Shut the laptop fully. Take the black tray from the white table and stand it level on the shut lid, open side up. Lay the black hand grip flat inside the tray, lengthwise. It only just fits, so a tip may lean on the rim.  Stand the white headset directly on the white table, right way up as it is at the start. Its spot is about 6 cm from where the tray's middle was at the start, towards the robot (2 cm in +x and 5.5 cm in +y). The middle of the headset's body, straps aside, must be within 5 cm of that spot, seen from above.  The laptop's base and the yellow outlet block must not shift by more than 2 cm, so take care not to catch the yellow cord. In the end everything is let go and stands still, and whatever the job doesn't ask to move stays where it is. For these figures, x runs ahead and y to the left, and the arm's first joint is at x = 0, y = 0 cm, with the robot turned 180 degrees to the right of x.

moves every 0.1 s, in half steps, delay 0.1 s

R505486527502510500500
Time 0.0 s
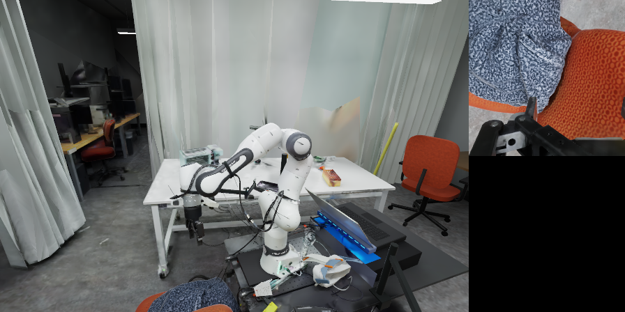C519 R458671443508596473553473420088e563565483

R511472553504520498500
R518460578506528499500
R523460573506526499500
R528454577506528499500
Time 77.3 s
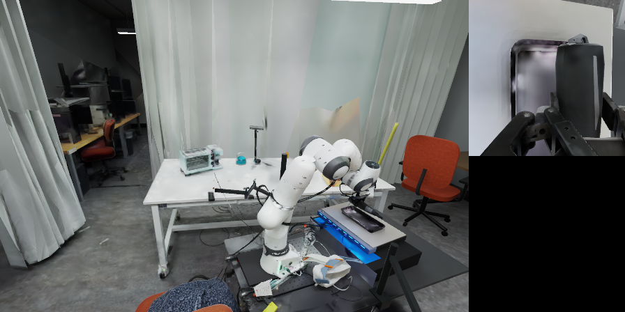C519 R692684545517591538588469536047e593575463

hold
R500530500
R500560498
R498586500
R496584504
R497572506
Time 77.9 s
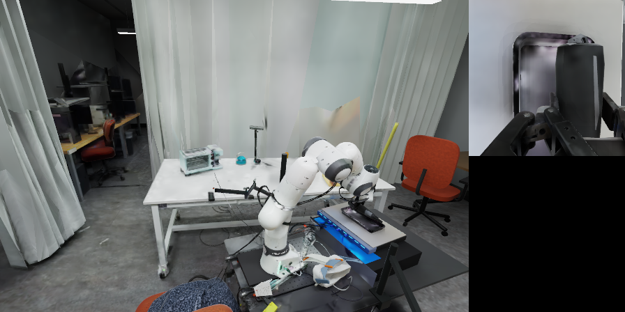C519 R692692544517591537588469536047e596577462

R501554506
R504544504
R504526504
R504512502
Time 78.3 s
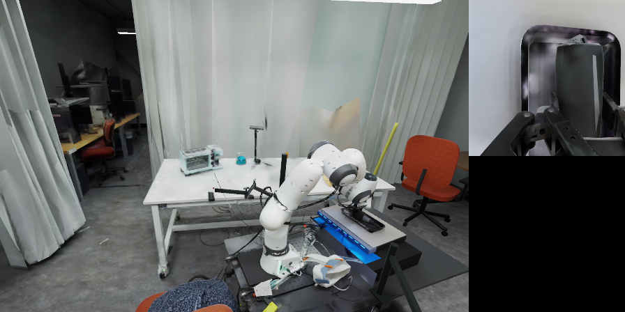C519 R691701544517591538588469536047e601581462

R504504500498502502515
R504500500498502502515
R504498500498502500515
R504498498498502500508
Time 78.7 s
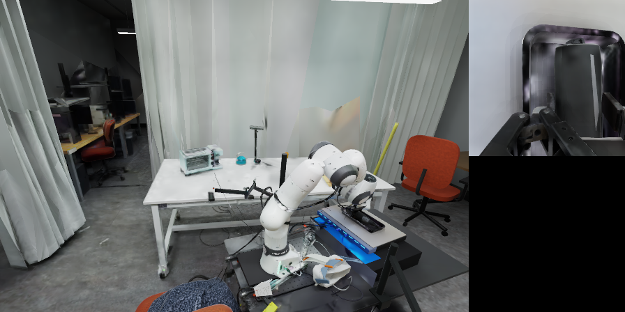C519 R691702545517591538588469535062e602582462

R504498498
R504498496
hold
hold
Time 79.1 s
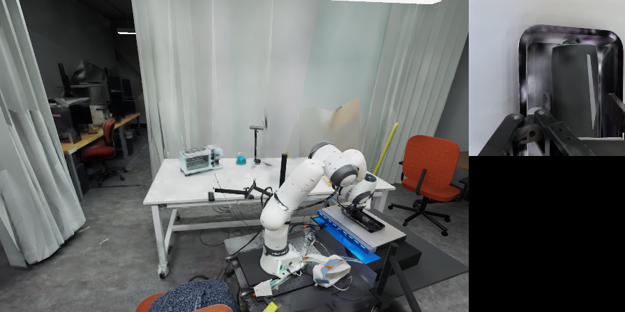C519 R692702545517591538588469535062e602582463

hold
R496500498
R496500498
R487462493
R475424485
R469386469
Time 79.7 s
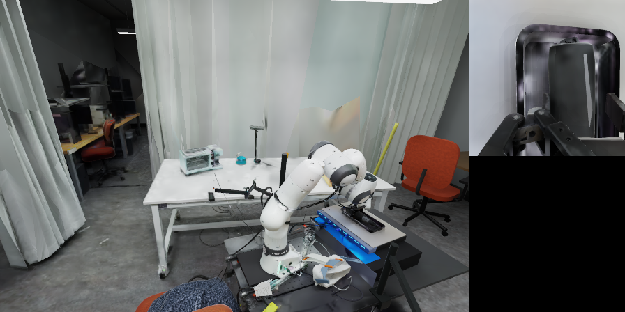C519 R692699545518591538588468535062e599580462

R465362448
R463358430
R464368424
R466414440496496502500e391448539
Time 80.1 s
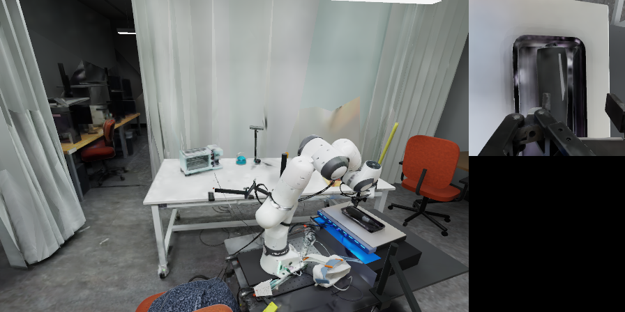C519 R691675539519590539589468532062e586572461

R470462461496494504500e432468539
R474498479498494504500
R479510492500494502500
R482510496
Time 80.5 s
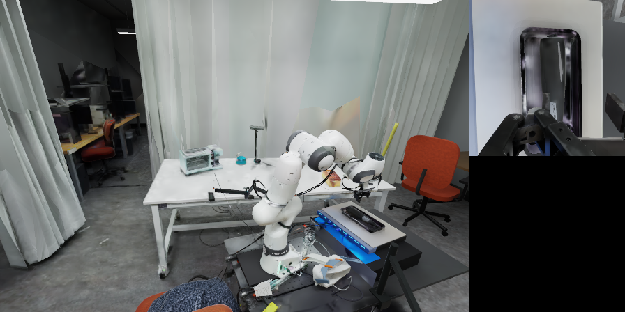C519 R689670534518591536589469534062e577568464

R486506497
R490504497
R492502497
R496502500
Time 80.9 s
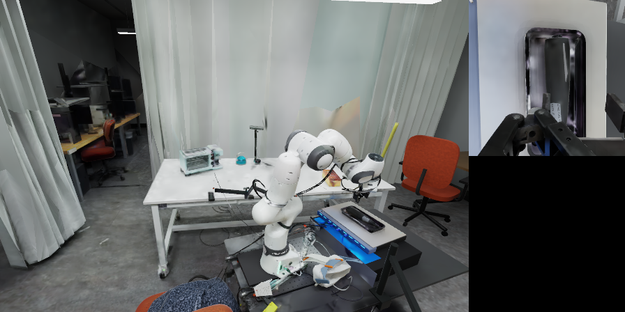C519 R688671534517591537589469534062e576567465

hold
hold
hold
hold
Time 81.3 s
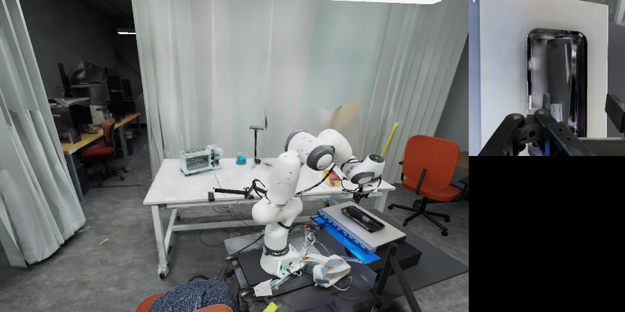C519 R687671534517591538588469535062e576567465

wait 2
R482506478497492506500
R465514454497484512500
R451520433496476516500
R464514444499482512500
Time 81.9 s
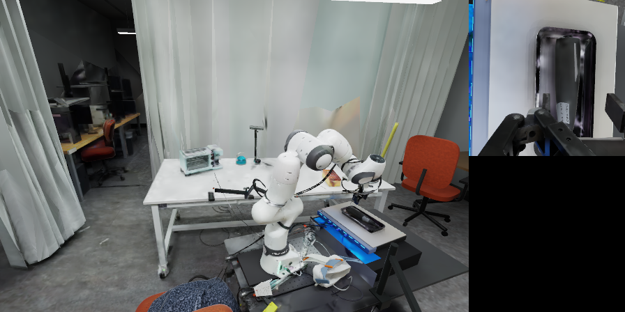C519 R684672531512592537588472540062e575567464

R460512444501480512500
R452514443501476512500
R442516434499472514500
R459510448501478510500
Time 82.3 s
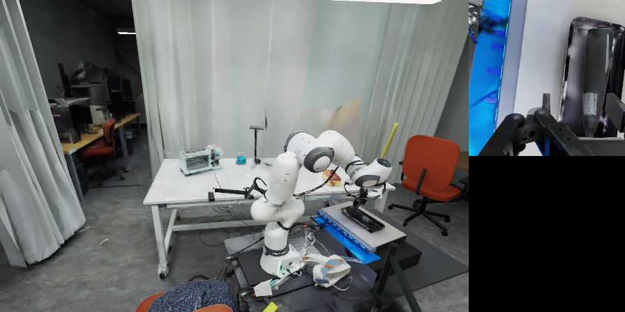C519 R677676520500593536584481550062e573567459

R457508445501478510500
R454510441501478510500
R447512428499476512500
R459508446499482508500
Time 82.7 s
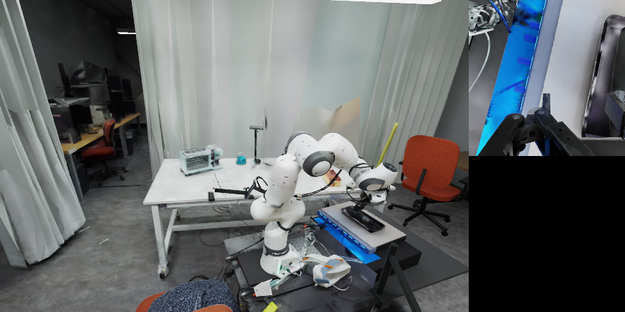C519 R671677513492593535581485557062e572568454

R460508442499484506500
R456508437499484506500
R447510424499482508500
R462506442500486504500
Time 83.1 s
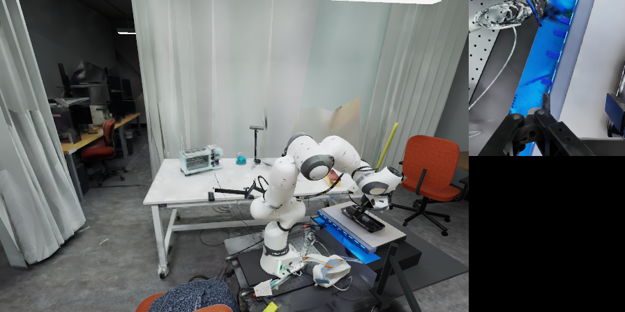C519 R664680502483593533576491564062e569569448

R462504438500488504500
R459504433500488502500
R452506423498488502500
R462502440500492500500e465512454
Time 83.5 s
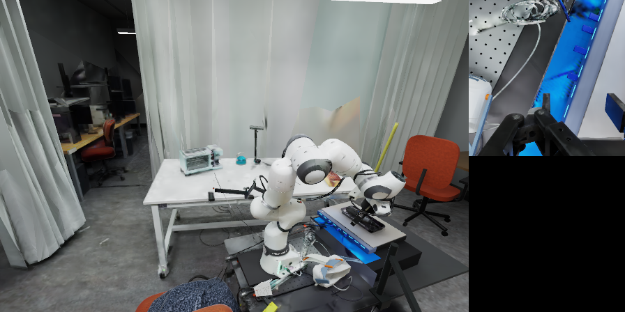C519 R659681494479592532573493567062e566570444

R460502438500492500500
R459502431500490502500
R452504421498490502500
R464502438498492500500
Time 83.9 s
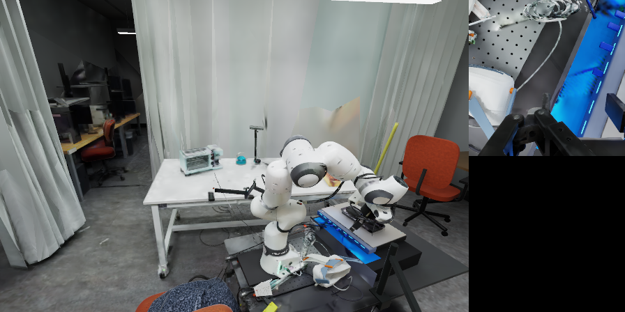C519 R652682483475592532571495570062e561570439

R462502436498492500506
R459504431498492500506
R454506421496490500500
R466502438498492500500
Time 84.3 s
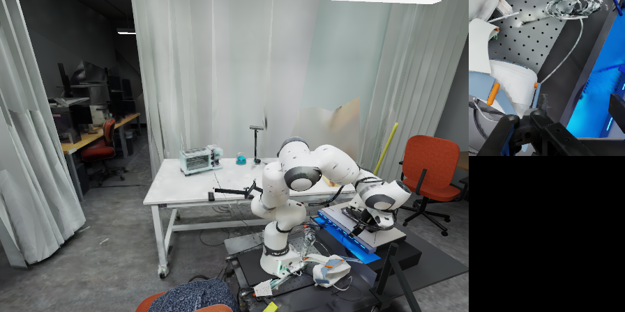C519 R646683475473591531569496572068e556571436

R464502436498492500500
R461502430498492500500
R454506417496490500500
R466504436496492498500
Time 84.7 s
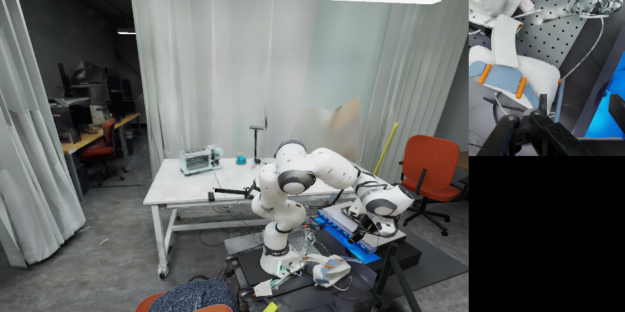C519 R640684464470591530567498574068e551573433

R464504436496492498500
R461506432496490500500
R454508423496490500500
R443524432496490500500
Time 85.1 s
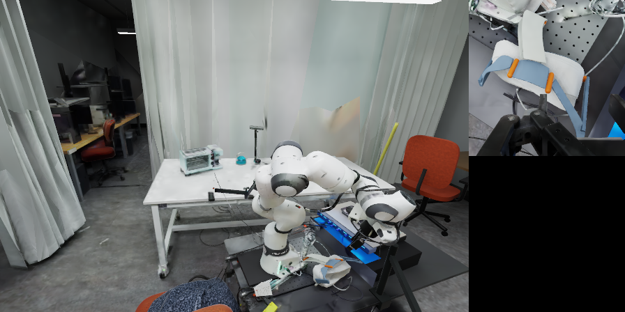C519 R633685455467590528564499577068e546574431

R437536449496492500500
R447536468496494498500
R457536492496494498500
R469534505497496494500e461528466
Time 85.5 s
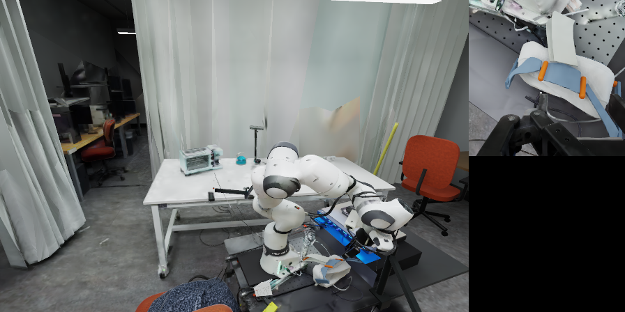C519 R624690449464589528563501578068e541575430

R479532510497496494500e465530464
R487530511495498491500
R495528510495502491500
R499526506495504489500
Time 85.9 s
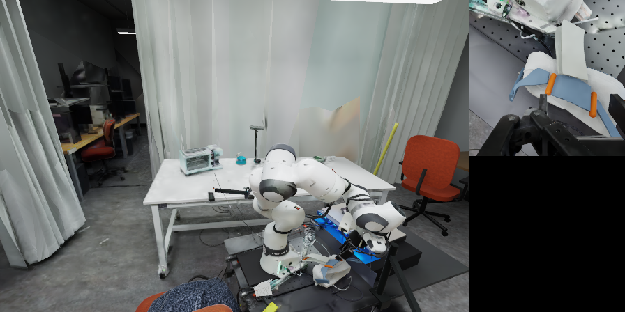C519 R619693451463589527560501580068e538577428

R502524504495504491500e473530465
R502522502495504491500e474532463
R504522504495506491500
R503522506497506492500
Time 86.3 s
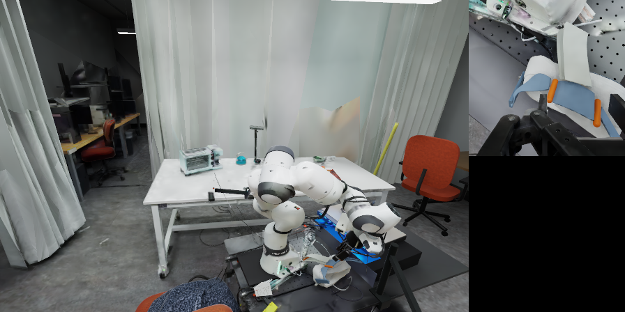C519 R617695452462589526560501580068e537578427

R508518505497506490500
R512514501497504492500
R514512497495504491500
R517510496495504491500
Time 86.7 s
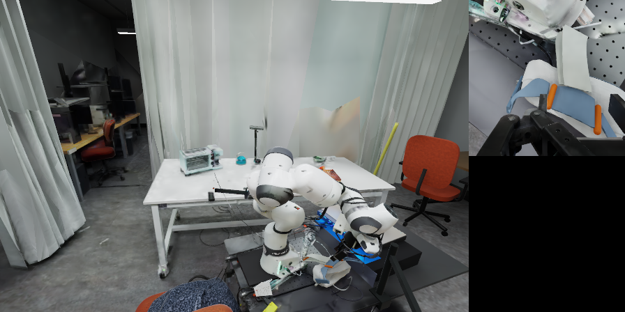C519 R616696454463589527560501580068e536579425

R517510494495504491500
R517510494495504491500
R512508497497504494500
R508506501498502496500
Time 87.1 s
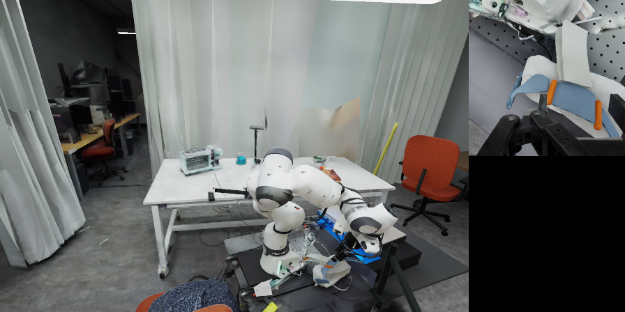C519 R617697453465590526561501579068e535580424

R506502503
R504500502
hold
hold
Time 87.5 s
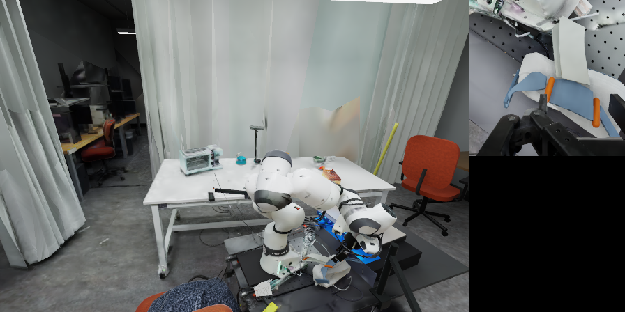C519 R618697453467591526562500579068e534582423

hold
hold
R500500496
R499500494
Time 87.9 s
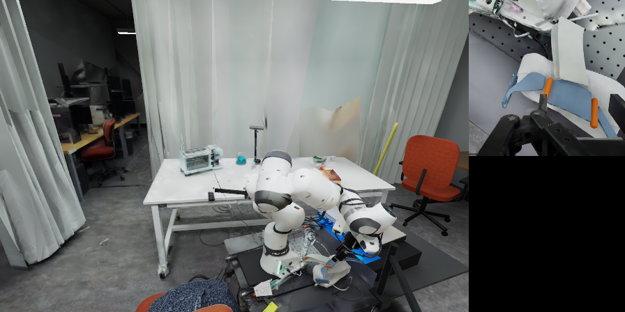C519 R618698454467591526561500579068e534582423

R501500494
R501500494
R500500496
R500500496
R500500496
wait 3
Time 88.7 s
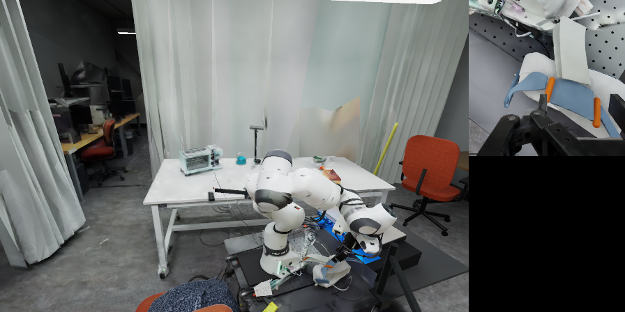C519 R618698453466591526561501579068e534581423

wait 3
R496502504
R491506507
R489510509
R485512512e483514486
R480516514e480518484
R480518516500502498500
R480516520
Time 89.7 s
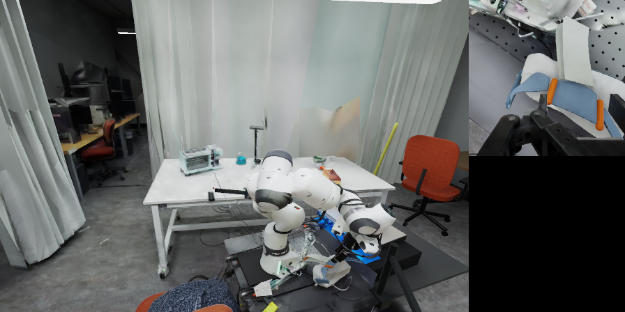C519 R616699453465591524560502580068e534581423

R481516524502504496500
R482516522502506496500
R482516522502506496500e467534472
R480516520502506496500e465536470
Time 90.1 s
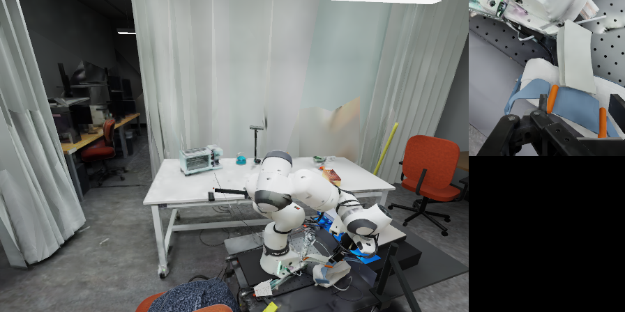C519 R615701454465591524560502580068e534582422

R482514522504506496500
R481514526504506496500
R481512524504506496500
R481514524504506496500e464536474
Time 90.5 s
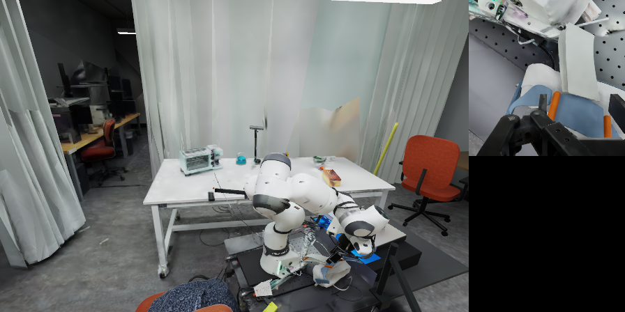C519 R613703456465590524561503579068e532584420

R482514522502506496500e465538472
R484512522505506494500
R488512523505504494500
R488514523505504494500
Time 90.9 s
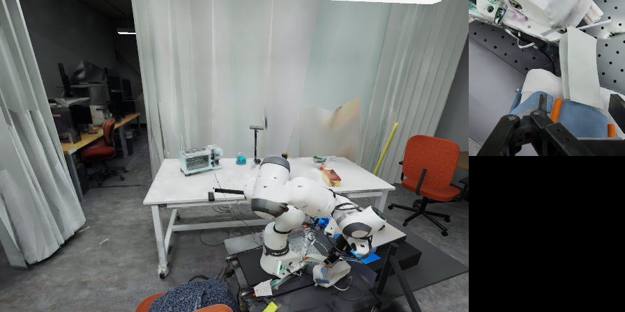C519 R611704457465590524561503579068e531586419

R488516521502504496500
R488520521502506496500e478532478
R488520521502506496500e478532476
R490520521504504496500
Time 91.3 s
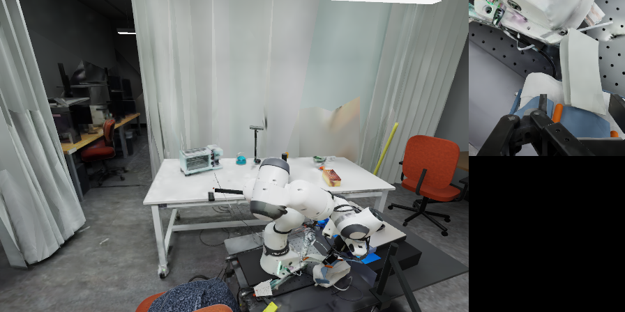C519 R609707457465591524561503579068e530587417

R491520525504504496500
R493520525504504496500
R493520525502504496500
R493520525e488528479
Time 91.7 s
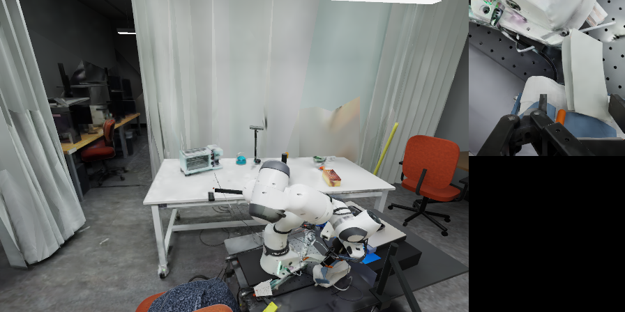C519 R608709458465590525561502579068e530589416

R492520523e488528477
R494514523
R496512524504504496500
R496512520
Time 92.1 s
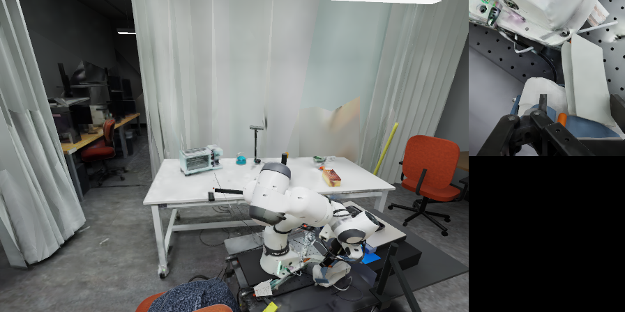C519 R607711459466591525561502579068e530590415

R496514518
R500500500500500500500
hold
hold
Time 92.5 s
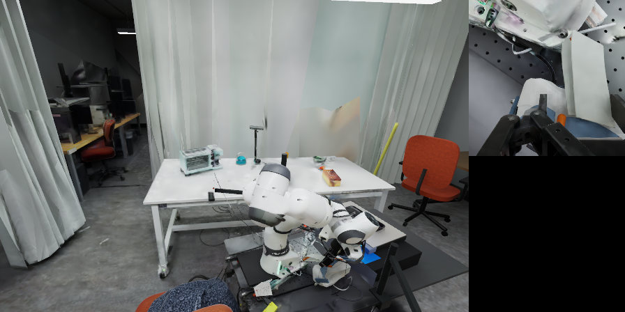C519 R607711459466590526562501579068e530591414

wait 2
R500492502
R500484502
R498484502500500500481
R498484502500500500481
R496488504500502500485
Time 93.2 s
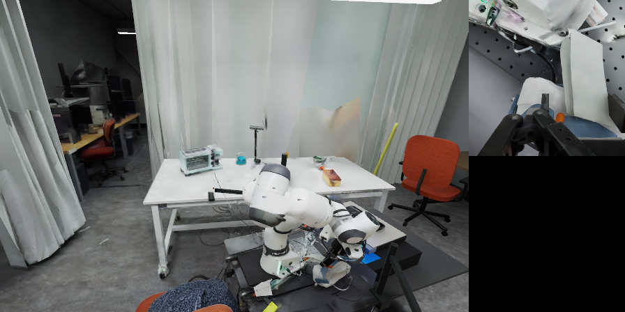C519 R608711459466591525561500579054e530591414

R492492501500502502495
R488494501
R488494501
R490494501
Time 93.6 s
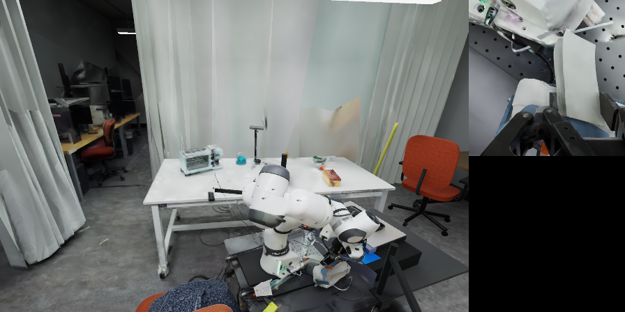C519 R608710459466591525561501579049e529592413

R494496501
R496498502
hold
R500502504
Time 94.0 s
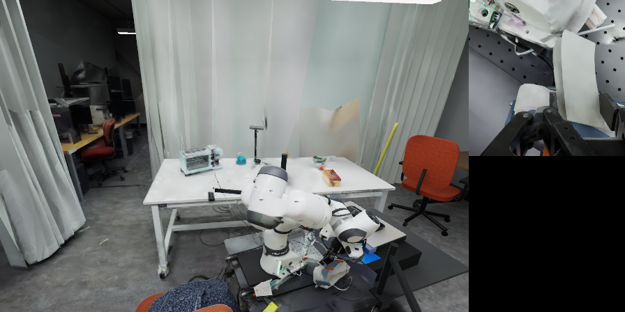C519 R607709459466590526562501578049e528593413

R500502504500500500460
R502502502500500500460
R502502502500500500460
R502502502500500500465
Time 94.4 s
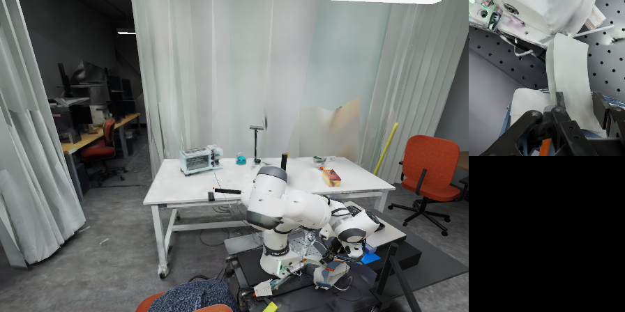C519 R607709459466590526562501579026e527593413

R498504502500500500475
R494506503502500502484
R494508503502500502494
R498506500
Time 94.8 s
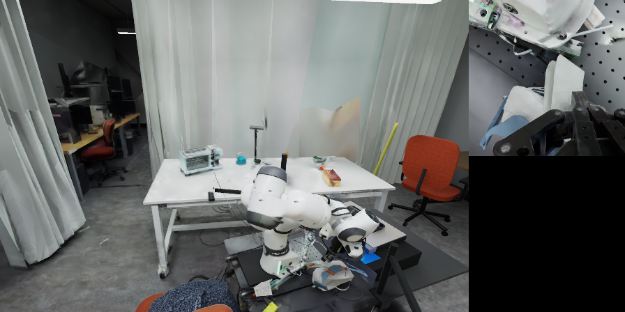C519 R607709460466590526562501579001e527593413

R502502496
R507502495
R507500495
R507500495
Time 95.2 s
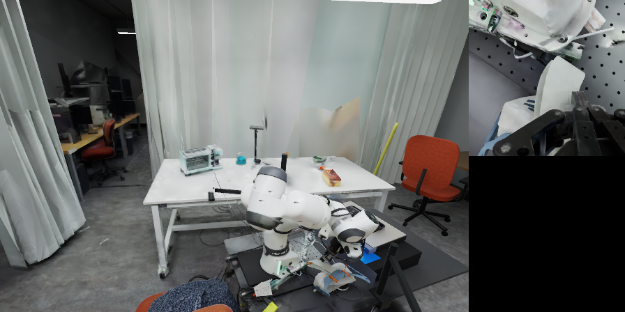C519 R606709460465590526562501579001e527593413

R506500497
R506500497
R506488497
R506478499
